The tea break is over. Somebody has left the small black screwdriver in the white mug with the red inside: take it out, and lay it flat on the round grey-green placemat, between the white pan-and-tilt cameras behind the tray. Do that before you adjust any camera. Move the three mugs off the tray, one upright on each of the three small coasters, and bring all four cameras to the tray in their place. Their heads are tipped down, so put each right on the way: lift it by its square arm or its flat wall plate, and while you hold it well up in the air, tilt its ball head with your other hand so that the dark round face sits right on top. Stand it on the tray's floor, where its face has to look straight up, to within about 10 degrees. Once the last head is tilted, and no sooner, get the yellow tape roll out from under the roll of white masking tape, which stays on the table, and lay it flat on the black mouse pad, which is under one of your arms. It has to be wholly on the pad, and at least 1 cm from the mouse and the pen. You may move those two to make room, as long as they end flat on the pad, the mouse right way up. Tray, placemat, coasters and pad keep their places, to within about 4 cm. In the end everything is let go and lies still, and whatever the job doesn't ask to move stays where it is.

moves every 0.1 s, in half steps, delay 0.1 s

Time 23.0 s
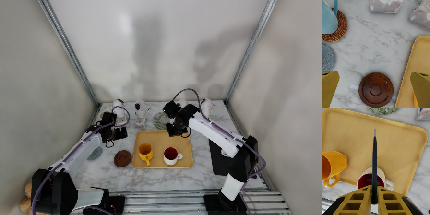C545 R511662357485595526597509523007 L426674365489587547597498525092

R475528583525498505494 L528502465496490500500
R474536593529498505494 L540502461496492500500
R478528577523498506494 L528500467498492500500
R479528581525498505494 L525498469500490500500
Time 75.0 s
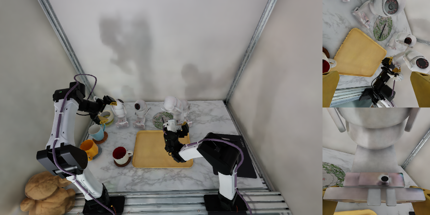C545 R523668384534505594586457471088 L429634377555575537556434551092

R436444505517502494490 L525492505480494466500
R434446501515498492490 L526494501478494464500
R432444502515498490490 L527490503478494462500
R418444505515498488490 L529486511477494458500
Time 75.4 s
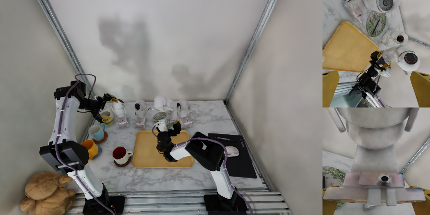C545 R512667386535498594580449469088 L431632380562570535546431556092

R432452502513496491490 L523492508480494464500
R429452494511494487490 L525490507478494464500
R425448492508492485490 L527486507478494462500
R415446495508492483490 L528486513477494460500
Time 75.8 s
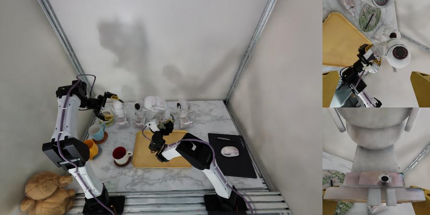C545 R501666387535493593575442468088 L434630382570563534535429561092

R425450494508490485490 L525490509480496464500
R433452491509490487490 L525490509480496466500
R445454490507490489490 L523486509484496468500
R447452492507490493490 L521486510487498471500
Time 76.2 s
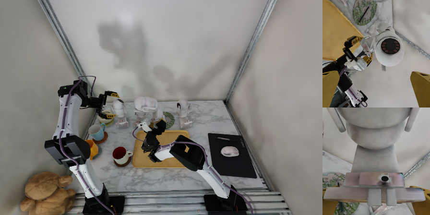C545 R490664387533490594568434469088 L436629384576557532524430567092

R451450491508490495490 L519488512489498473500
R455454493508490497490 L517492512489500477500
R459458492508488497490 L515494512492500479500
R463462494508488497490 L515494510492500479500
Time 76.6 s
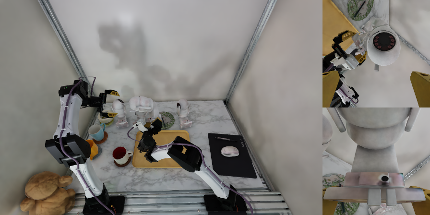C545 R484662387532489594564429470088 L438627385579552532517431570092

R463462494508488499490 L517494508492500481500
R461462494508488499490 L517496508492502481500
R459462492508488499490 L517498506492502481500
R465462494508488501490 L517500504492502483500
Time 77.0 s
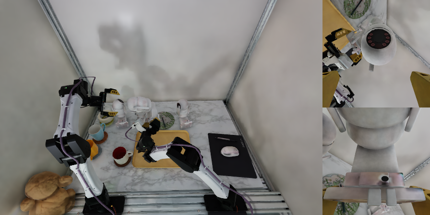C545 R482661386531489594562427471088 L438626387581549533513431571092

R469464495508488501490 L515502504492504485500
R475466497508488503490 L514504502492504487500
R477466496508490503490 L514506500492504487500
R477466496508490503490 L514504500492504487500
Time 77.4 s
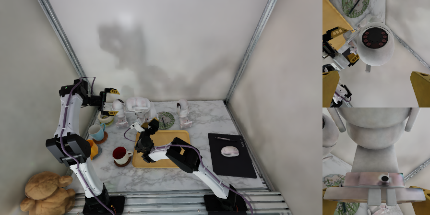C545 R481661386531488595561426471088 L438626387581548533511431572092

R477466496508488503490 L512504499495504489500
R479468496509488505490 L508508499495502492500
R482472498508490503490 L504508500496502496500
R486474500508492503490 L502506500
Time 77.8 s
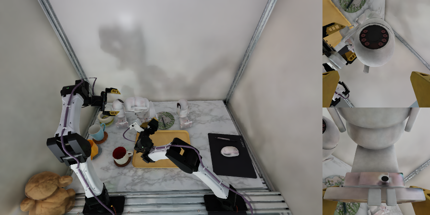C545 R479660386530488595561427471088 L440626387584544531509432573092

R492476501506494503490
R498484500504496504490
R502490500 L500498496
R504492500 L500498496
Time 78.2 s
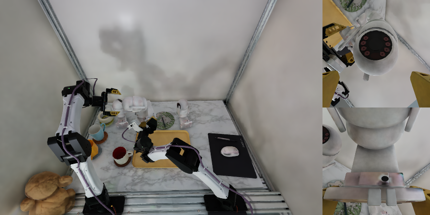C545 R477658386526486595563427472088 L440627388584544530508433574092

R506492499 L500498496
R506492499
R506492499
R506494499
R506494499
R506494499
R506494499
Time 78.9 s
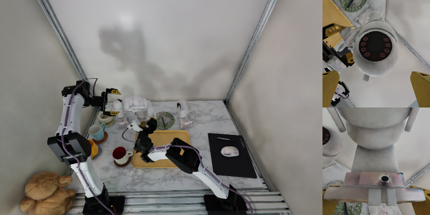C545 R477658386526485596563428472088 L440627388584544530509433573092

R506494499
R504494500
R504494500
R504494500
R504496500
R504496500
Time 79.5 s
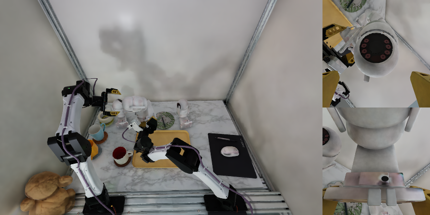C545 R477657386526485595564428472088 L440627388584544530509432573092

hold
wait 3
L515502504
L527504509
L535508510498500502500
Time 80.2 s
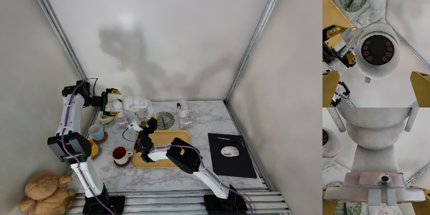C545 R477657386526485595564429472088 L441627388585544530509433573092

L525504509
L517502510
L511502511
L513504511
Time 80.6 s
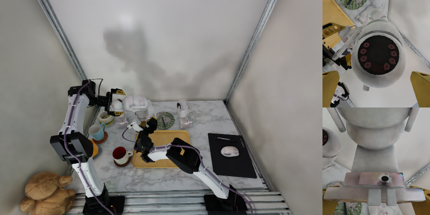C545 R477657386526485595564429472088 L446629389585545528511434575092

L515502510
L515502510
L515500508
L513498509506496499500
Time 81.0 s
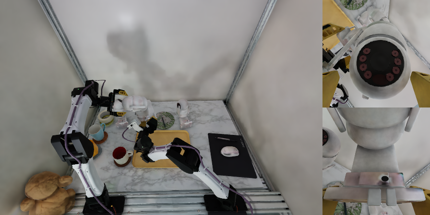C545 R477657386526485595564429472088 L448631389585546527511435575092

L509496507
L505496506
L502496504
L500496502
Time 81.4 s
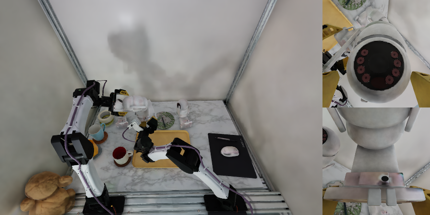C545 R478657385527486595564429471088 L450631390585545528510434575092

L500496502
L500494502
L500494502
hold
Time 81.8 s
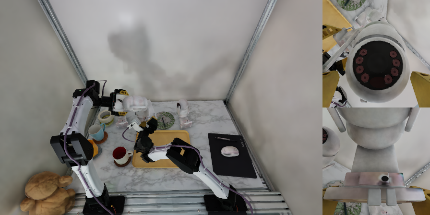C545 R478657385527486595564429471088 L450631390584545530509433574092

hold
hold
hold
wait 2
L500502498498500500460
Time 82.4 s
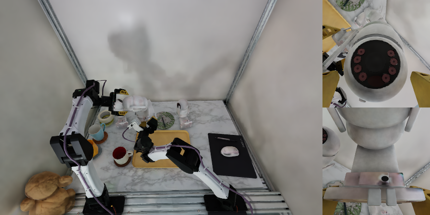C545 R478657385527486595564429471088 L450630391584545530509433573092

L500502498498500500460
L500502498498500500460
L500502498498500500460
L500502498498500500460
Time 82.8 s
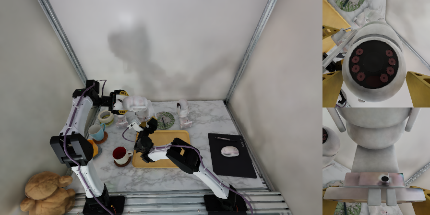C545 R478657385527486595564428471088 L450630391584545530509432573080

L502502498499490510490
L502502498498478520490
L502502498499468530490
L502502498500464532490
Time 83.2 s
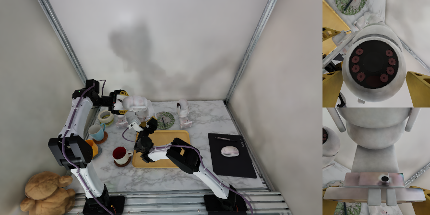C545 R478657385526485595564429471088 L450630390580549535509432573080

L500506500498462532490
L500510502495460531490
R498504500 L498512504495458531490
L498512504495458531490
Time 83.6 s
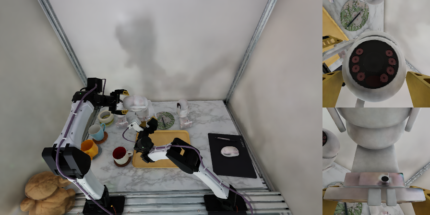C545 R478657385526485595565430471088 L451628390563560549509432572080

L496514504495458531490
L496514504495458531490
R498502502 L496514504498456532490
L496514504498456532490
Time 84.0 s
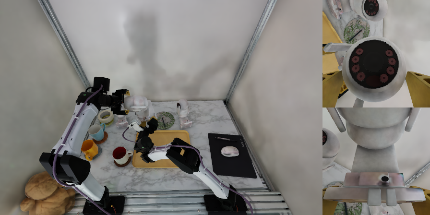C545 R478657385526485595565430471088 L451629389542569560507432573080

L496512504498456532490
L498508502497458530490
L498506502497458530490
L498510504497458530490
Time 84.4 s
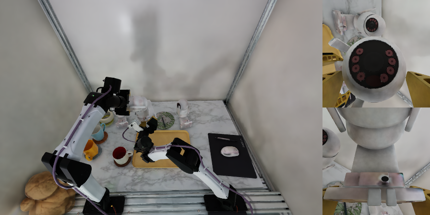C545 R478657385526485595565429471088 L451629389517572567505431573080

L497514506496468521490
R500504500 L497516508495478513490
R500504500 L497514508494486505490
R502504500 L501514508494490503490
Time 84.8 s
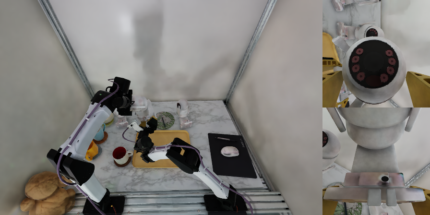C545 R477656385525484596565430471088 L452628389501572569504431572080

R502504500 L501514508494494501490
R502504500 L503512508494496501490
R502502500 L505510508
L505510506
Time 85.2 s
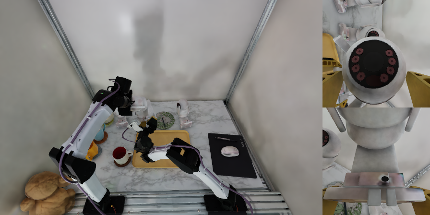C545 R477657386525485596564428472088 L451629389498574567501433574080

L504506504
L504504502
L504502502
L504502502
L504502502
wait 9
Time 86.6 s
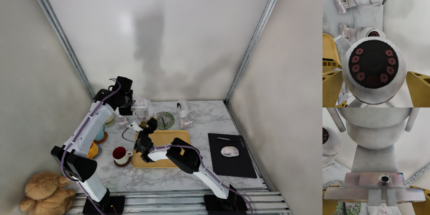C545 R477657386526486595563427472088 L451630390498574567501433574080

L500502500500500500514
L500502502500500500514
L500502500500500500512
R502506500 L492500501
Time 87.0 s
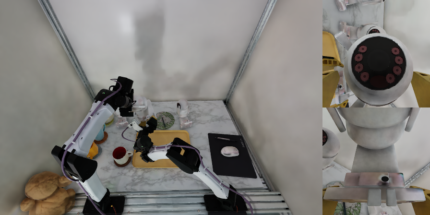C545 R477656386526485595563428471088 L453630390499575567502433575091

R502506500 L490500501
R500506500 L490500501
R500506498 L492484485
R500506498 L493470471
R500506498 L492458463
R502508500 L491454457
R502510500 L489456457
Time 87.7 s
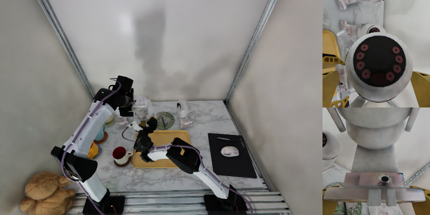C545 R477656386526485595565430471088 L453628388500575566502434575092

R502510500497500494490 L488462467
R500510498497500494490 L487460471504494502500
R500508500 L485458475508494501500
L485458477508494503500
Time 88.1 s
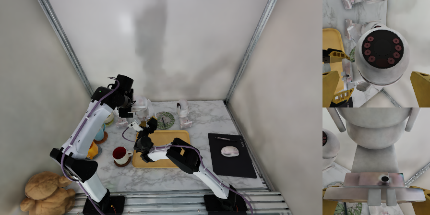C545 R477656385526485595565430471088 L454625384500577564502436577092

L483460478508494503500
L483454478510496503500
L484454480510494501500
L482458484510494501500
